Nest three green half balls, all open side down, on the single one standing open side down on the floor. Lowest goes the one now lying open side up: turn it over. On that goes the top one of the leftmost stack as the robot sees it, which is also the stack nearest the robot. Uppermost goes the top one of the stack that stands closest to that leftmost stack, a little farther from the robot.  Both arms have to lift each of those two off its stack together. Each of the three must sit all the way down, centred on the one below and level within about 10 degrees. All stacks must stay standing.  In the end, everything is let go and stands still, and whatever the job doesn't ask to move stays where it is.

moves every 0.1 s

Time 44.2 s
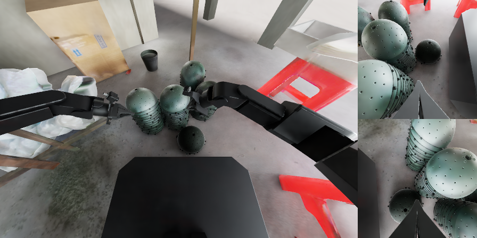C560 R506598323441578522516485598000e605565281 L443598315577560520520506402000e367526256

R468493502512489499500 L467492510509505503500
R471494501508492499500 L470493510507501502500
R471497502509492499500 L467496512507501503500
R470501504512490498500 L466497508508505503500
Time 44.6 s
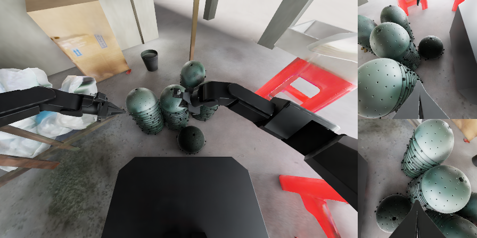C560 R496595324439575527504470595000e598566286 L433596316578560520511518402000e366523253

R472500501508492499500 L469497511506501503500
R471499502509492499500e476505511 L467497512507501503500e497498492
R469502505512491498500e474504511 L465498508509505503500e498499492
R472501502507493500500 L470500508505500502500
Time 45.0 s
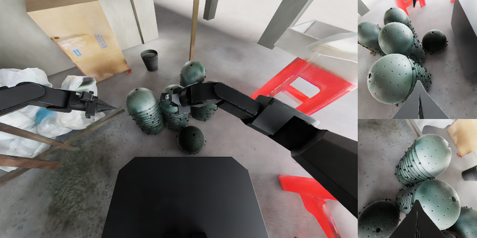C560 R484595325436571530493456590000e589567291 L422594319577560522504530405000e365522251

R472501502508492499500 L468503505505501503500
R470503506512491498500 L465502505507504502500
R472503503508493499500 L469503505504501503500
R473502500507493499500 L470503505504501503500
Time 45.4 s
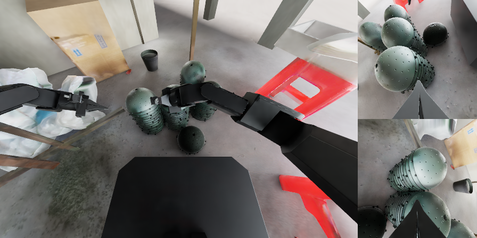C560 R474594327433567533484444581000e581566295 L411595320577560522497538407000e364521249

R477503503509493498500 L472501504506503502500
R475502503508493498500 L470502506505501503500
R481501500505494499500 L477503503502500503500
R487503501502498499500 L481502503
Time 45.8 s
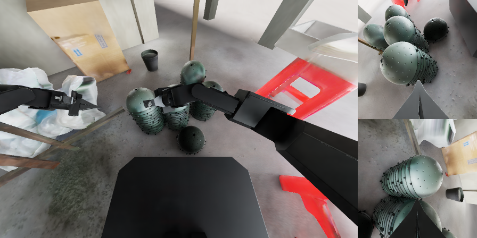C560 R467594328431564534477437574000e575565298 L404595322577560523494543410000e364521249

R489504503 L483501502
R486502501 L483501503
R487502500 L486501503
R490501501 L487501503
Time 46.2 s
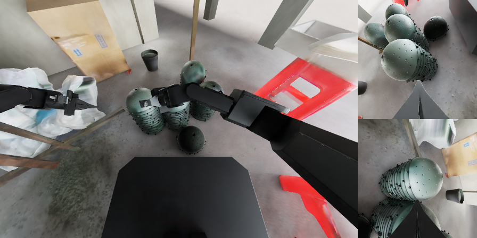C560 R463595328431564533477437574000e572565299 L400595322577560524494543410000e364521249

R491502501 L489501503
R490502501 L489502503
R490502501 L490502503
R494501500 L493502503
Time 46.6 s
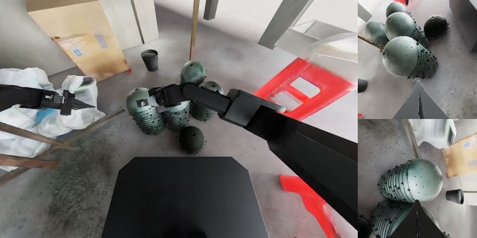C560 R460595329431565533477437574000e569565300 L396595322576560524494543410000e364521249

R497501500 L497502502
R498501500 L499501502
R498502500 L499501502
R498502499 L499501502
R498502499 L499502501
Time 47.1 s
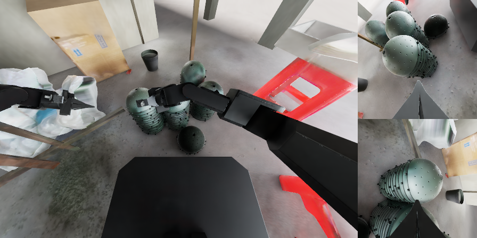C560 R460595329432565534477437574000e569565300 L395595323576560524494543410000e364521249

R497500499
R498500499
hold
L502499501
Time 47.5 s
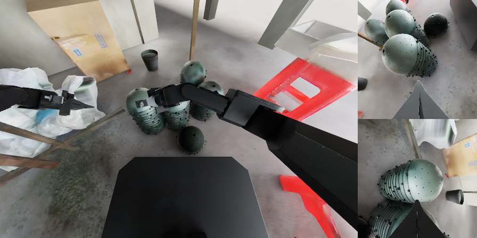C560 R460595329432565534476437574000e568565300 L395595323576561524495543410000e364521249

L502499501
L502499501
L502499501
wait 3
B501503494
B502507488
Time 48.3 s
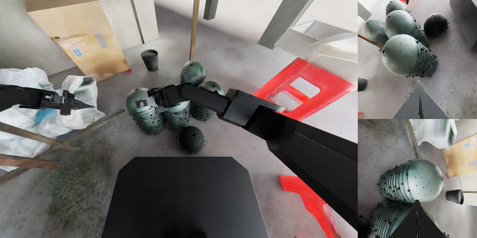C560 R460595329432565534477437574000e569565300 L395595323576561524494543410000e364521250

B503511483
B504514481
B504516480
B504516480
